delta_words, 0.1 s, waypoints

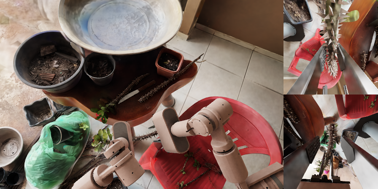R 87 830 181, -28 95 14, 38 24 -89, 47. L -17 872 163, 10 96 26, -17 -24 96, 23. Camera 934, 4 92 39, 100 -4 0

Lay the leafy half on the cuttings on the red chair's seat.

R away 1 tipaway 0 open 1 L left 2 up 2 away 2 tipaway 0 close 23
